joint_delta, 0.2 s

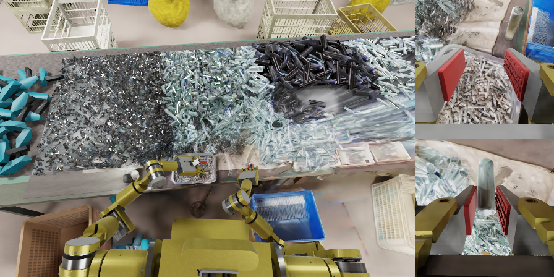R joints -93 113 -151 102 -60 -102 27, 484 -210 90, 65 -26 -71, -5 92 -38, 20. L joints -109 -84 141 -113 -28 72 8, 473 41 108, 28 -67 -69, -92 -38 0, 43. Camera 48 33 1249, 46 0 -89, 3 -100 1

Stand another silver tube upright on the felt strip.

R448500483529476543696494 L500500500500500500500501
